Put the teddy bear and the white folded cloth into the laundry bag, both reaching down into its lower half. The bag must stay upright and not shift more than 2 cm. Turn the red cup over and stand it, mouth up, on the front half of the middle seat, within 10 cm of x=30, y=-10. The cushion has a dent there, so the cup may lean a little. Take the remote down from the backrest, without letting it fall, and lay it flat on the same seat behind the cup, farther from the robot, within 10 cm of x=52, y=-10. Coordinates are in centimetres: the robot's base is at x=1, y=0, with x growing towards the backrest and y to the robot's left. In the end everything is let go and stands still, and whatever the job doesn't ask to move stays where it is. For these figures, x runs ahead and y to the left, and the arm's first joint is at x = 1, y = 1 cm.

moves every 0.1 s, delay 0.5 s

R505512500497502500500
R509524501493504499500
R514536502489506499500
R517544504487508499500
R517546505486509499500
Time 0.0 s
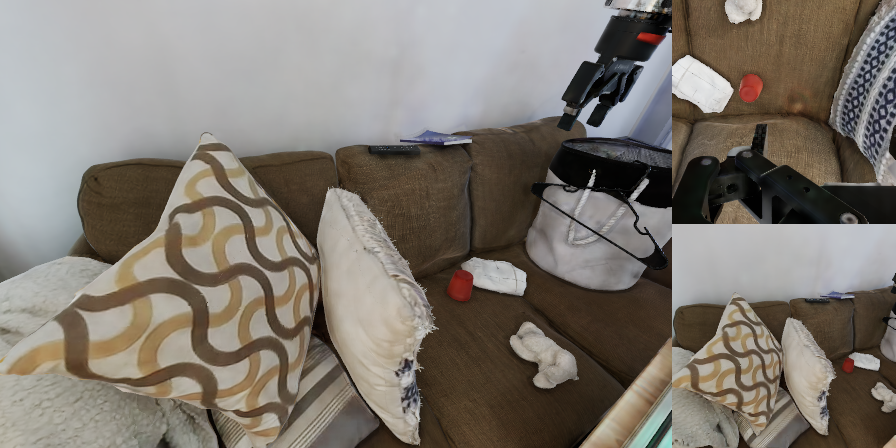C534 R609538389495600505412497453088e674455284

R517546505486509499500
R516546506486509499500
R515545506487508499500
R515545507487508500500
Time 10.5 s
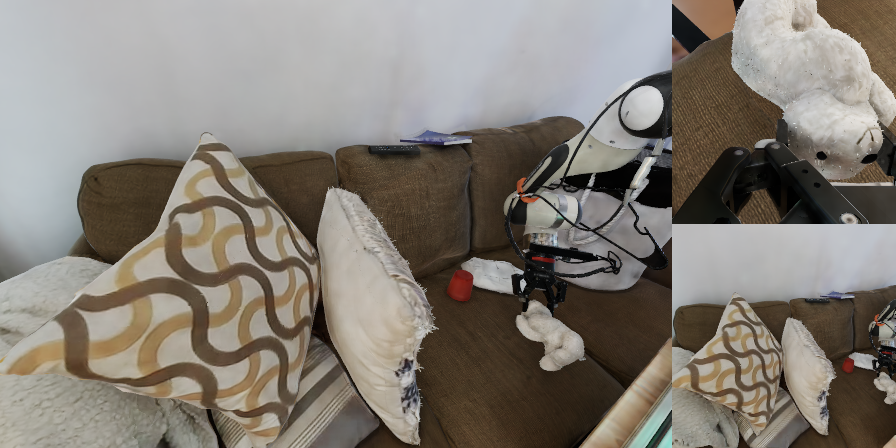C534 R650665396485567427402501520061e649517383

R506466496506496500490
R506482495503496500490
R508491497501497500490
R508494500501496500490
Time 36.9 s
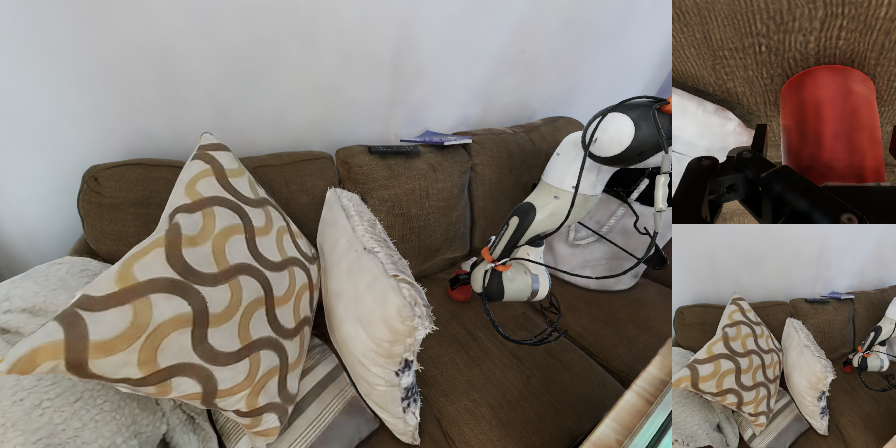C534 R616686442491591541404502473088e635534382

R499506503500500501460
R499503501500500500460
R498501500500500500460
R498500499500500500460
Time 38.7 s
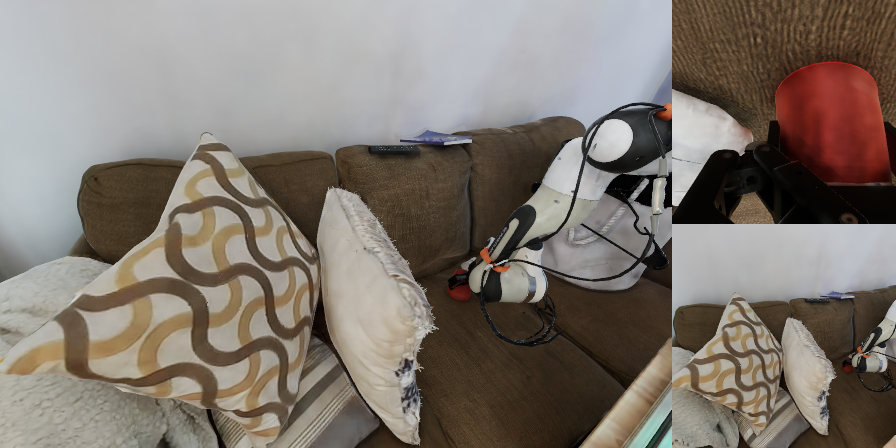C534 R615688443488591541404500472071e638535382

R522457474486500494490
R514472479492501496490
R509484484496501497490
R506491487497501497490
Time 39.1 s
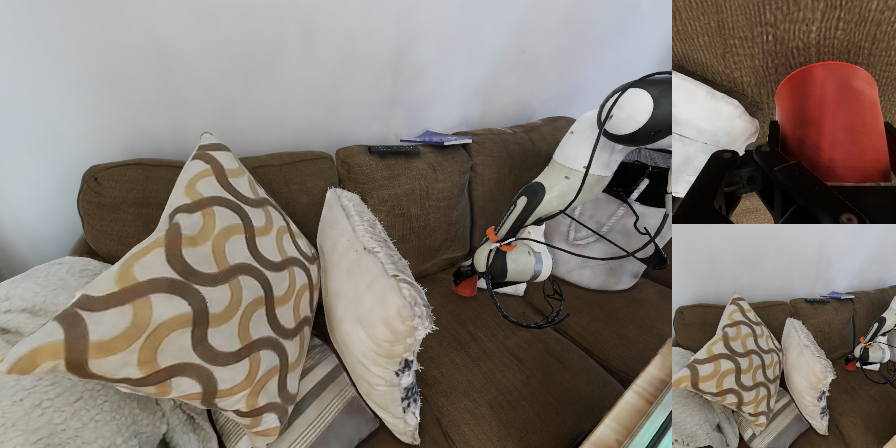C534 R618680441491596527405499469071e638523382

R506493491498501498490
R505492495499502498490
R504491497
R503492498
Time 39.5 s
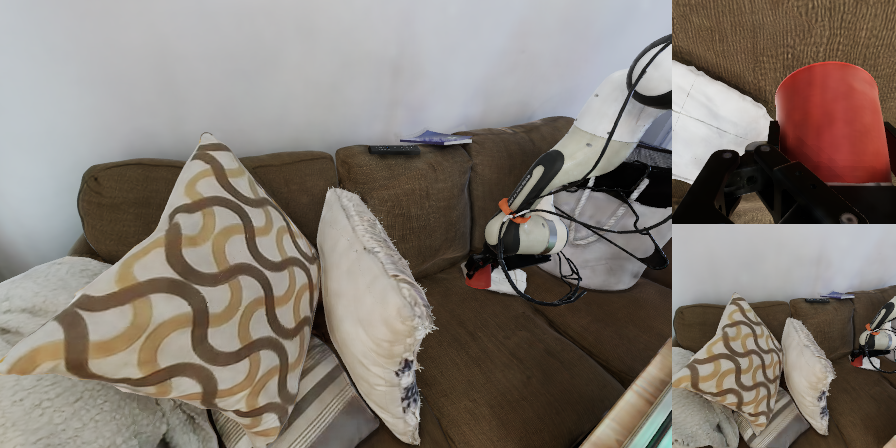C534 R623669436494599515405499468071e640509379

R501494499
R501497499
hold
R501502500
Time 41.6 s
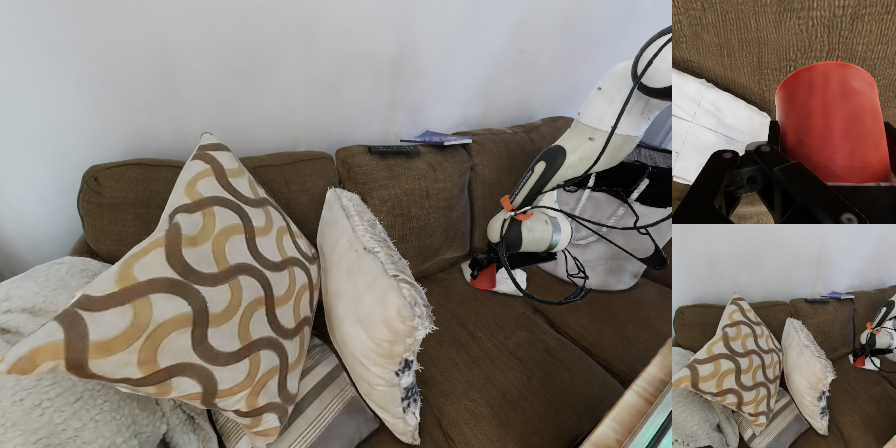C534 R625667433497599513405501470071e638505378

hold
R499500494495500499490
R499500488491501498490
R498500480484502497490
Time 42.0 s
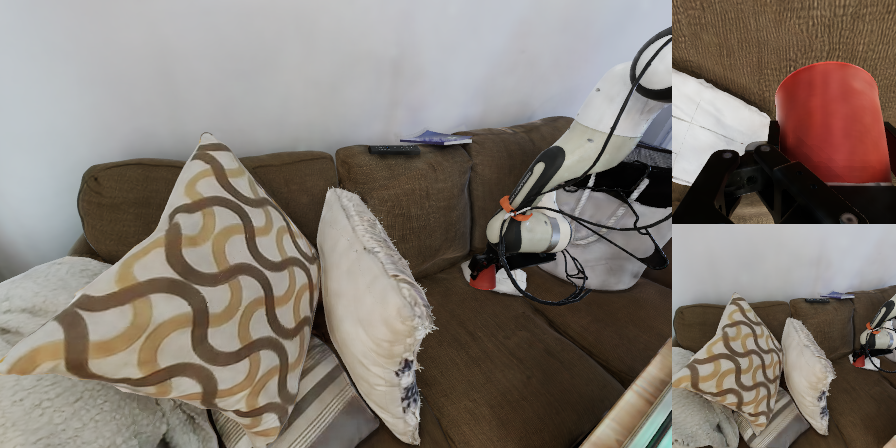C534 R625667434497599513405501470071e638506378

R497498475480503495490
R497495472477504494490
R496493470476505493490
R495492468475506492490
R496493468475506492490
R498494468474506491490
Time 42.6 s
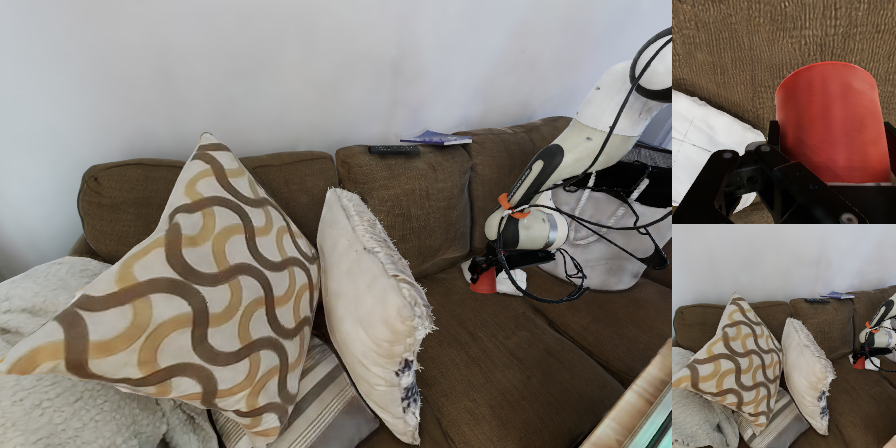C534 R625669429497600503405498469071e637506377

R499498469474505491490
R501501470475505490490
R502504471475504489490
R502506471475504489490
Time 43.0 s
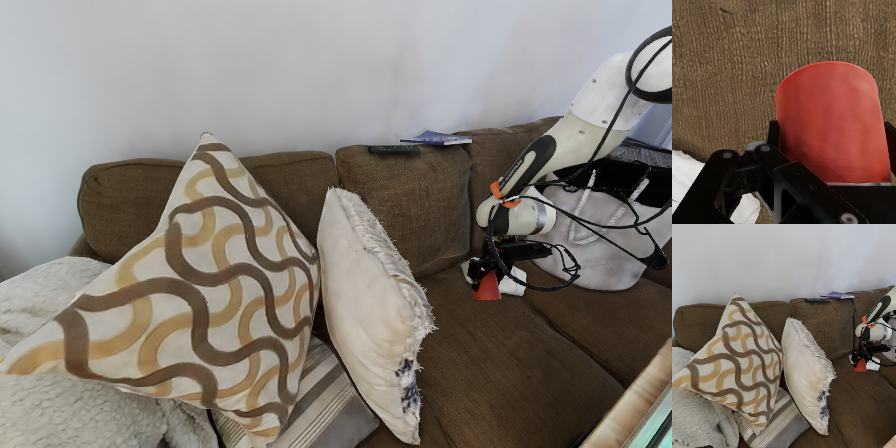C534 R622668418502596473404494473071e634506377

R502507471474504488490
R503512471474503488490
R504517470474503488490
R505526469475503489490
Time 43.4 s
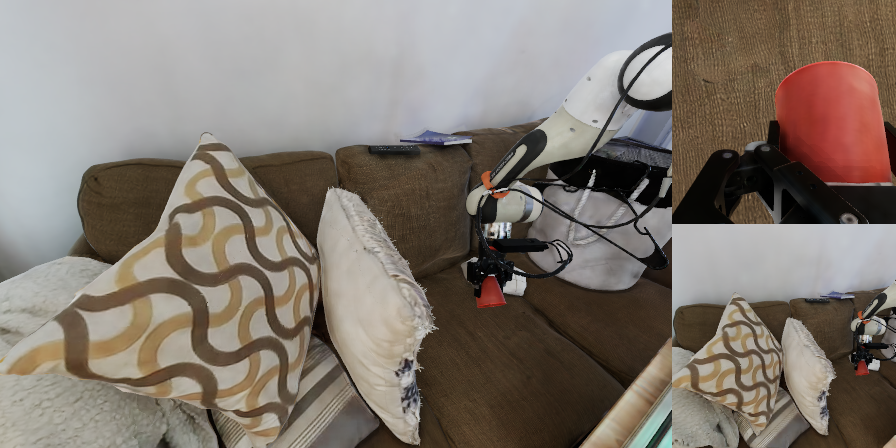C534 R620666408504585448403492479071e633510378

R506531471477503489490
R505527479484503491490
R504526485487503491490
R503522489490502492490
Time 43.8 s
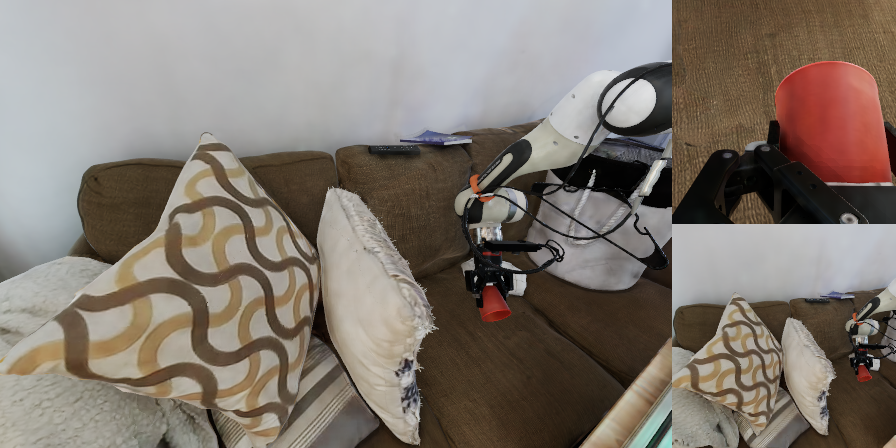C534 R619667397507568427402492484071e633523380

R502516493492502493490
R501516496494502493490
R502514498496501493490
R502511500497501494490
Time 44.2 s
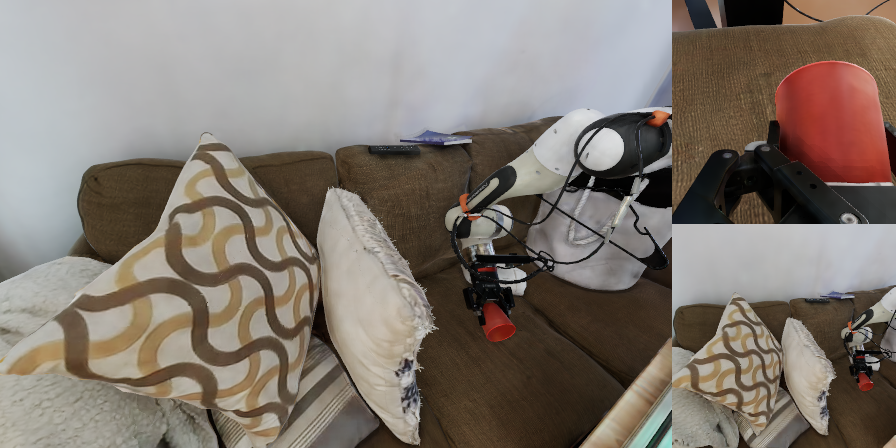C534 R620675388509551415401494486071e633540381

R503509501499501494490
R503508501499501494490
R503505501499501494490
R503502501499501494490
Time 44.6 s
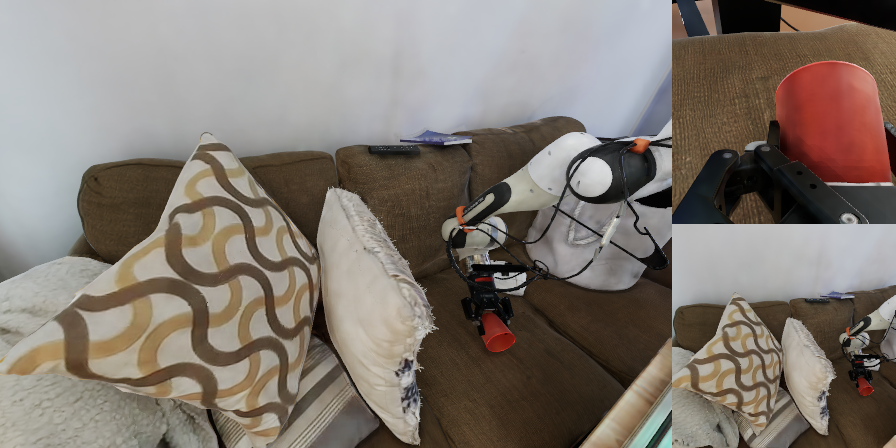C534 R620679385508545411401495488071e635550380

R503501500499501494490
R503500500500501494490
R504500500500500494514
R504500500500500494512
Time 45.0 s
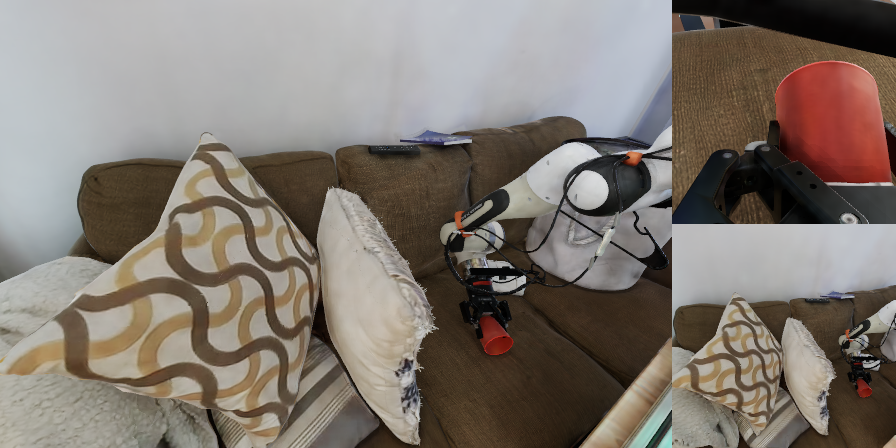C534 R620682385508544411401494488071e635555379

R504500499500500494512
R504500499500500496506
R503500499
R502500500
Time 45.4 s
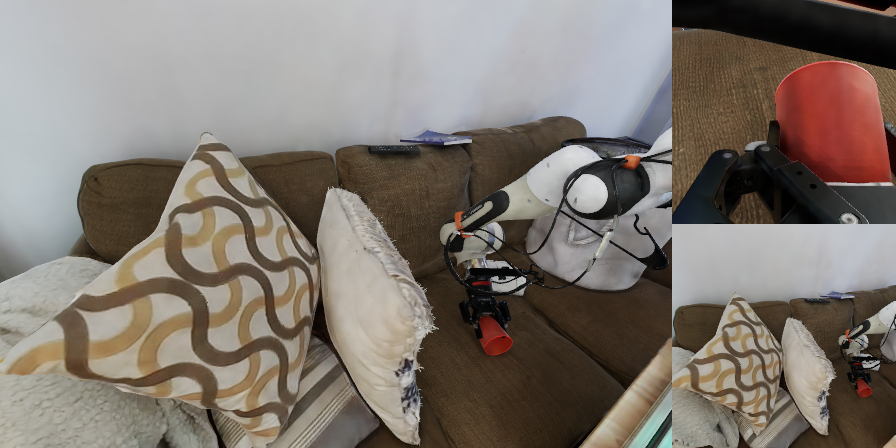C534 R620682385508544411401495489071e636556378

hold
hold
hold
hold
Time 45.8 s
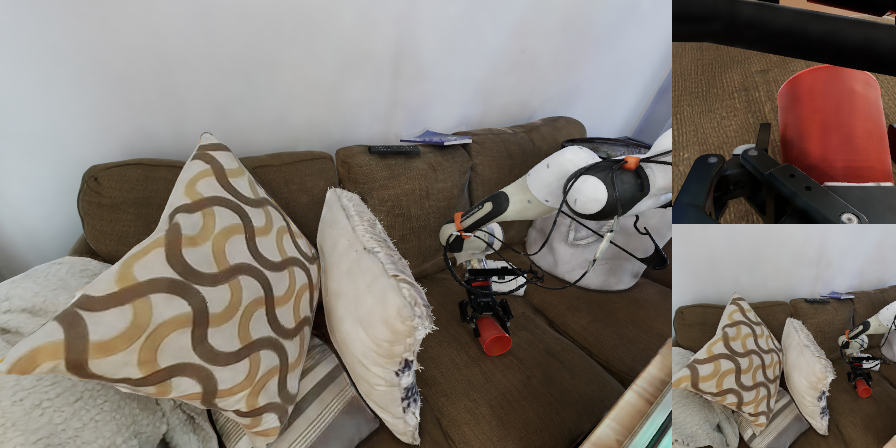C534 R620682385509544410401499489082e636557378

hold
R500500500504500501500
R500501501509500501500
R500501501516500502500
R500497500520499502500
R501491498524499503500
R502487495526498503500
R504484492527498503500
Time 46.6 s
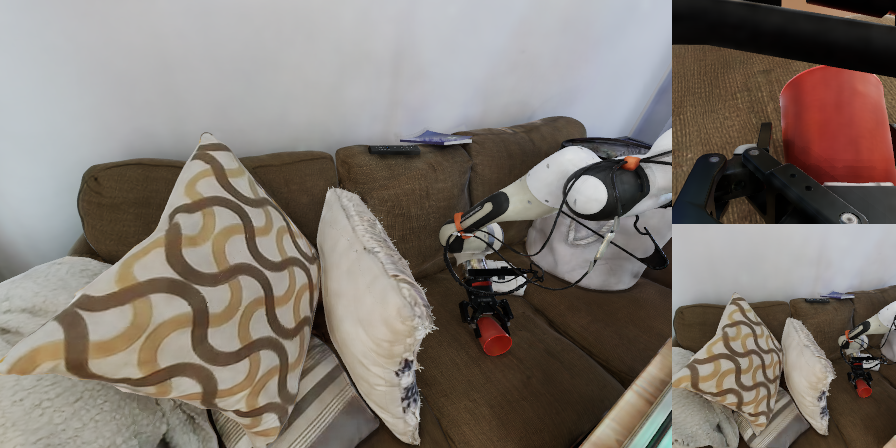C534 R621683386510545411401500489082e635555378

R505483490527499503500
R507482489527499504500e489426490
R508483490527499504500e492434489
R509483491528499504500
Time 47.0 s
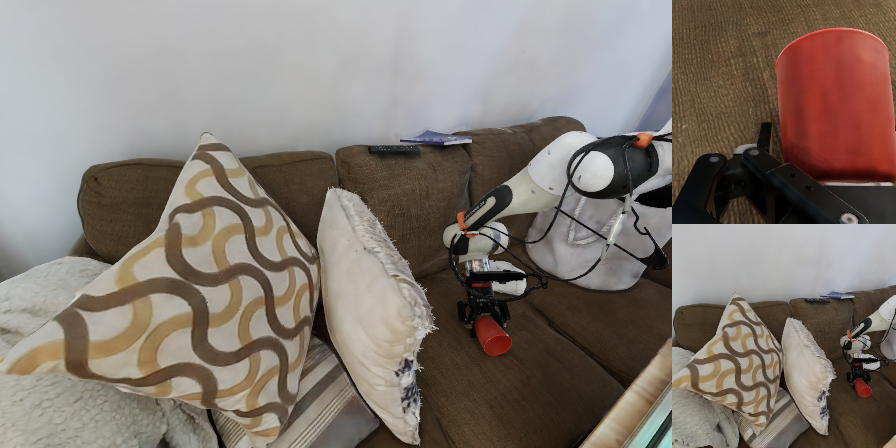C534 R619688390508564424401500490082e633542380

R510483493528500503500
R511483494528499503500
R511483495528499502500
R512483496528499502500
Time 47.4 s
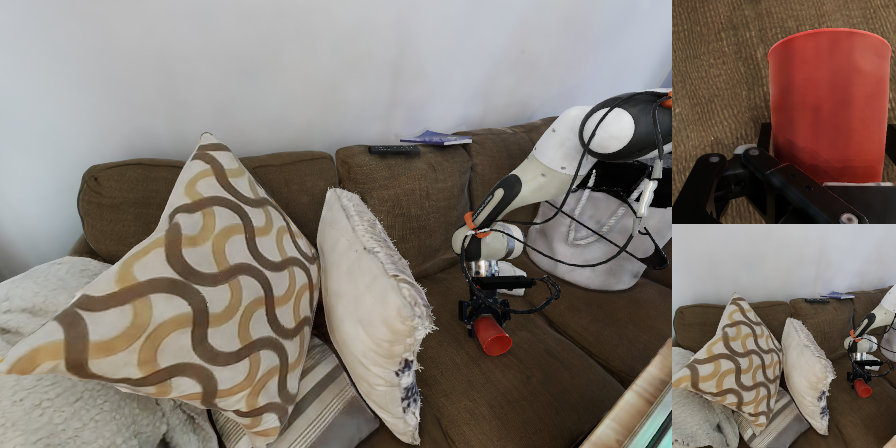C534 R618688390507580440401500489082e630528379

R513484497528499501500
R514484498527498501500
R515485499527498501500
R516487500523499500500
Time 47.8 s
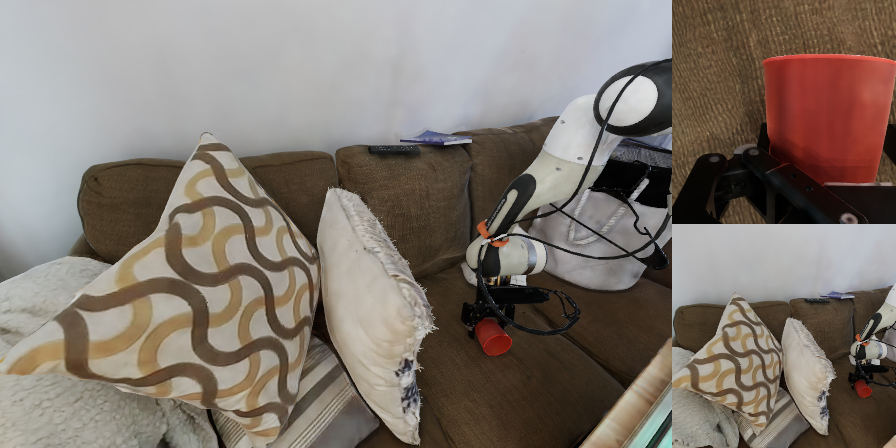C534 R617688390502595467401499490082e628518378

R518490500520499500500
R518492501514499499500
R517492501509499498500
R516492502506499498500
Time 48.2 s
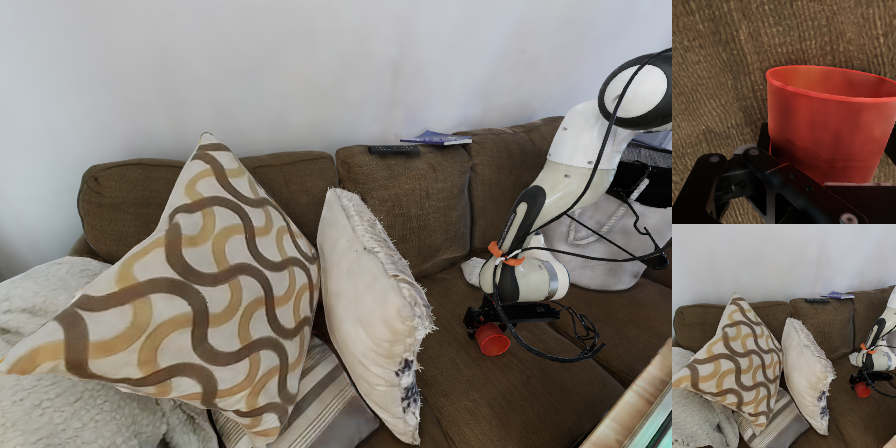C534 R616687390499600494401498489082e628518377

R515491503504499498500
R515490502504499497500
R515491502503499497500
R514492500503498497500
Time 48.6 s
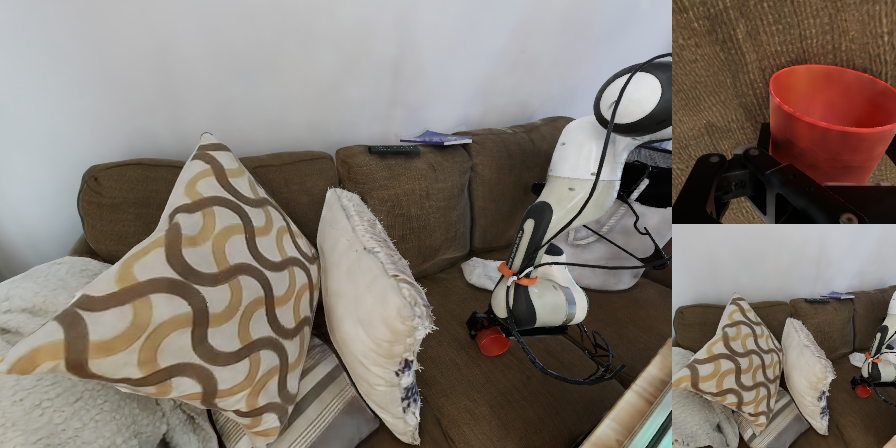C534 R617686390497600508401498489082e628521378

R511493500502498498500
R507494500
R504495501
R501496502
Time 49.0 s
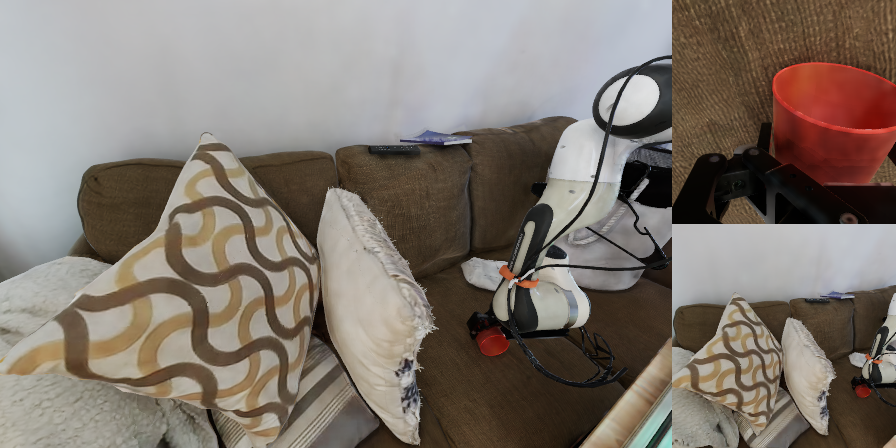C534 R617686391497599510401498490082e629522378

R500498502
hold
hold
R500502499
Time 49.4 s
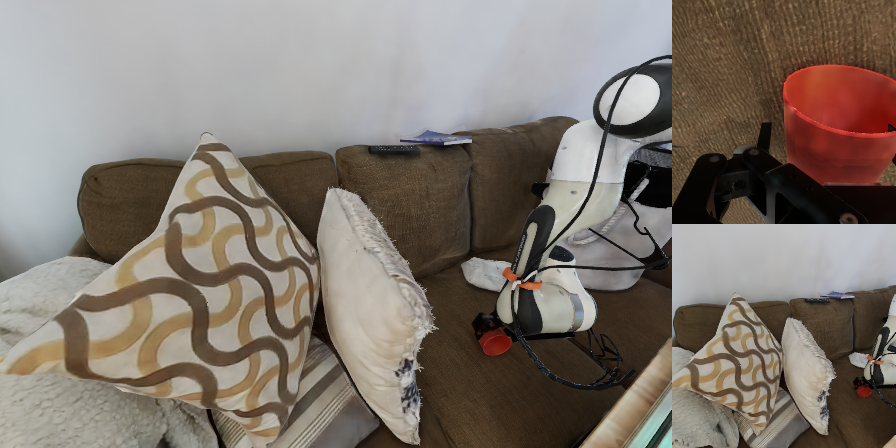C534 R620685390498599512401500488082e629521378

R500502499
R500502499
R500502499
R499502499
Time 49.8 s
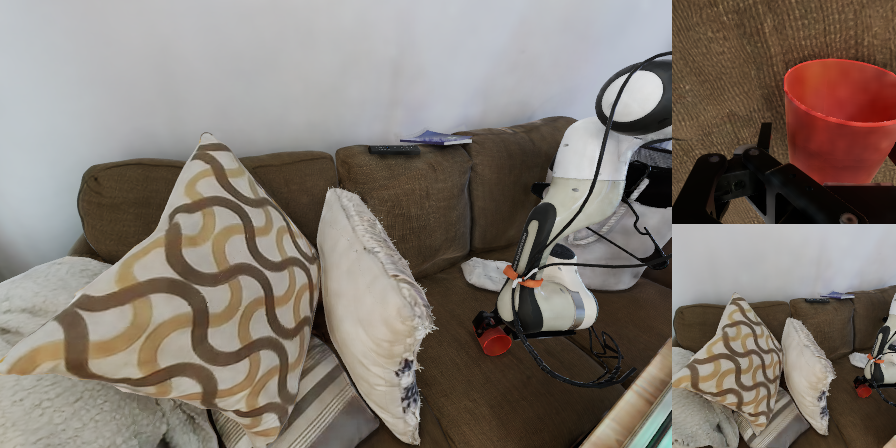C534 R621684391499599512401500488082e629520378

R499502499
R499502499
R499502499
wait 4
R499501501500500500460
R499501501500500500460
R499501501500500500460
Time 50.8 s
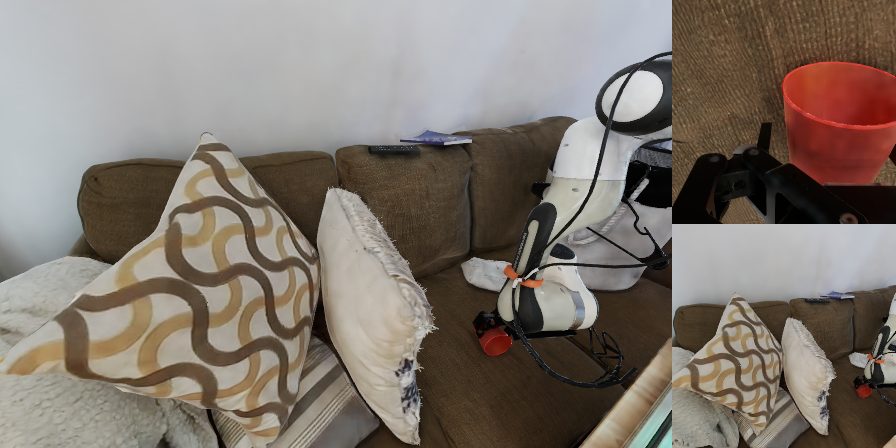C534 R621684390499599512401500488082e629520378

R499501501500501500460
R499501501500501500460
R499501501500501500460
hold
hold
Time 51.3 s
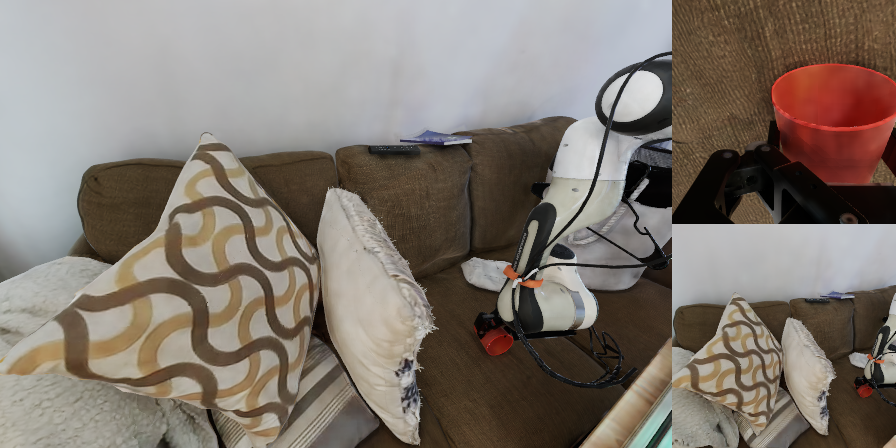C534 R620684390499599512401500488071e629520378

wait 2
R500495500495501500490
R501490499491501499490
R502484495484501498490
R503478492480500498490
R505476489477500497490
R506476488476500497490
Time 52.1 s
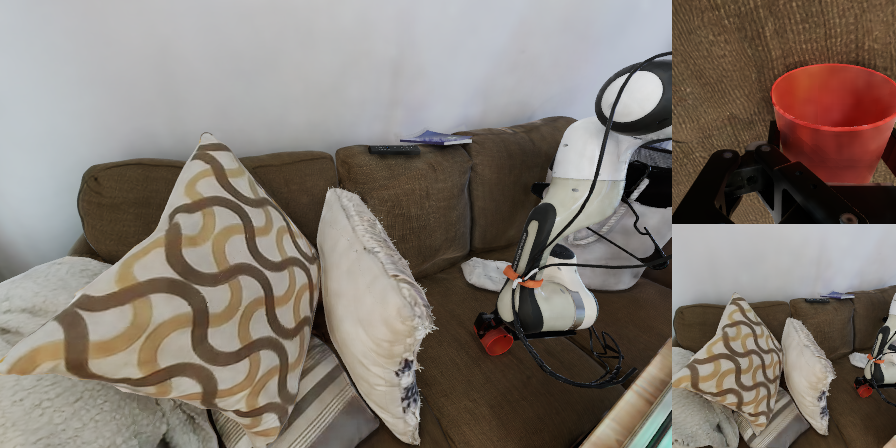C534 R620684390499599511401500488071e629519378

R508479486475500497490
R508483484475500497490
R509488483475499497490
R509491484475499497490
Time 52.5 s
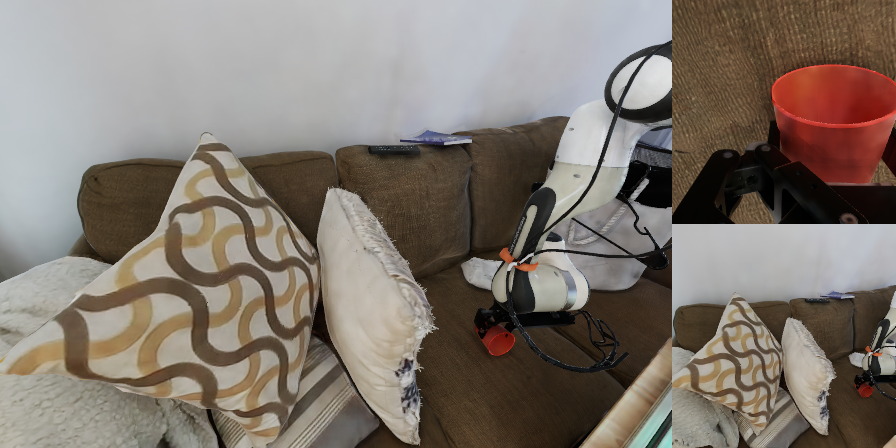C534 R621681388501600492401500489071e629512376

R510493485474498497490
R511495486474499497490
R512499486474499497490
R513502486475500496490
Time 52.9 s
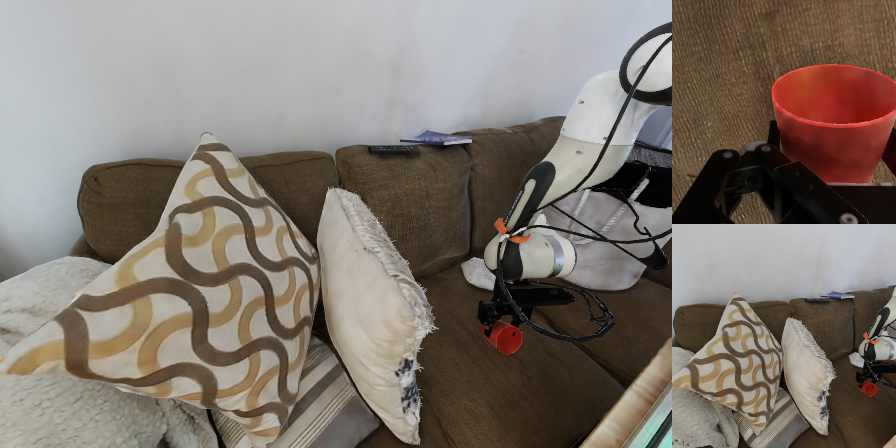C534 R623676384504594465401500490071e628506374

R513504486474500496490
R513505487474500496490
R513507488474500496490
R513509490474501496490
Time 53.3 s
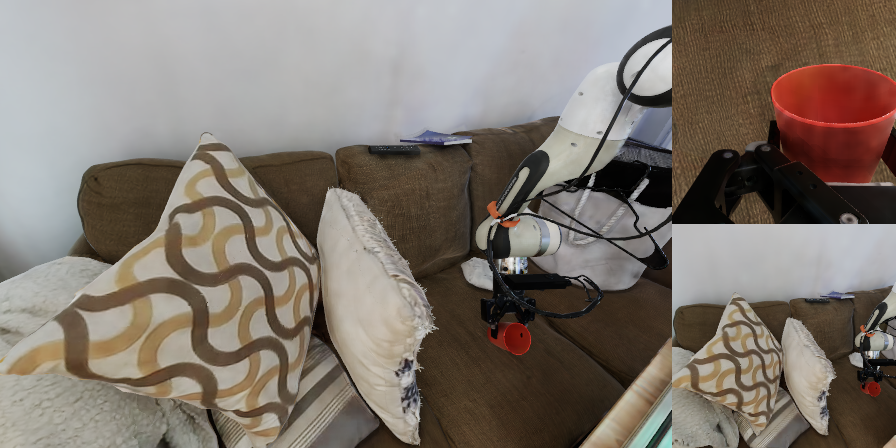C534 R624671378507581441401500488071e629508375

R513514490474501496490
R513519491474501496490
R511524494478501497490
R509526496483501498490
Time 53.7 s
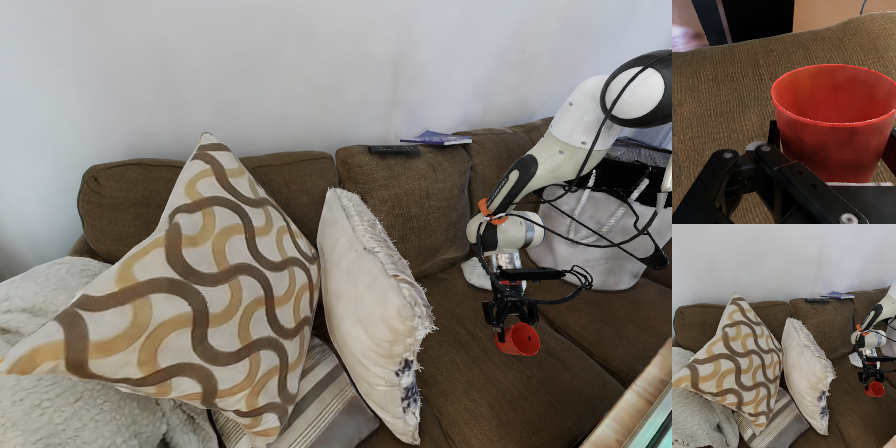C534 R627669373510562422401500488071e630518378

R507525498488501498490
R505522500492501499490
R503520501494501499490
R503516502496501499490
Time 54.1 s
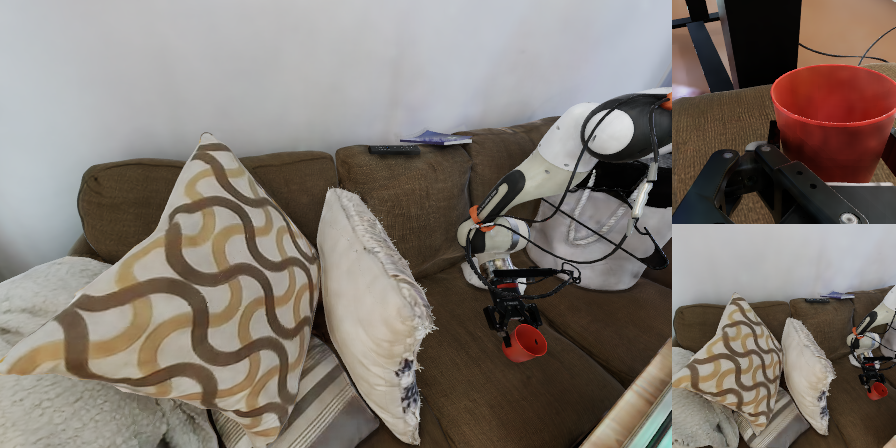C534 R629669369511539409401500488071e632533380

R503515502
R503515501
R503512501
R503510500
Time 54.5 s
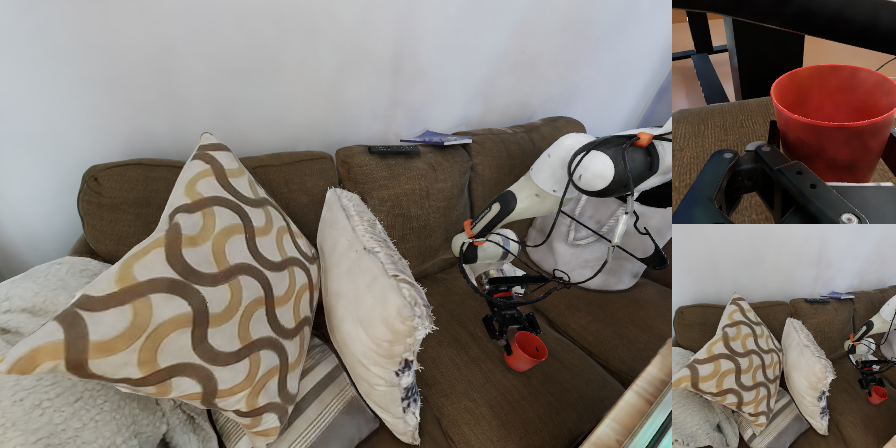C534 R630674368512529405401500488071e634546380

R503507500500502500518
R503506499500502500518
R503505499500502500518
R503505499500502500512
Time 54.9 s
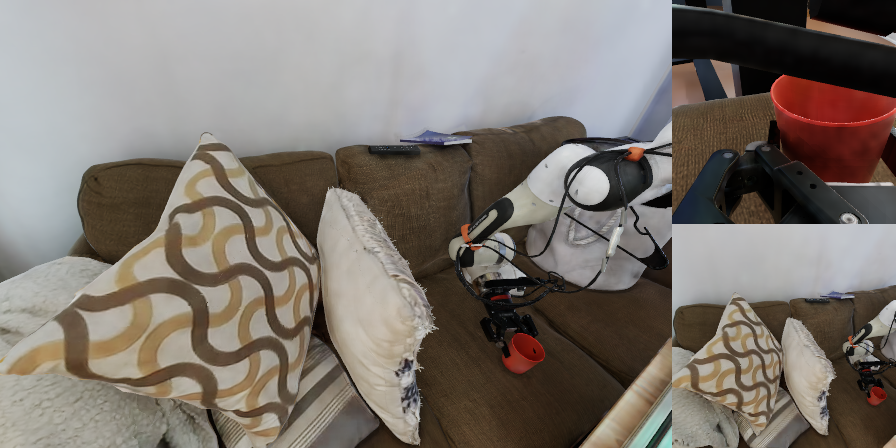C534 R630676368513527405401501487071e635552379

R502505499
R501504499
R499503500
R498502500
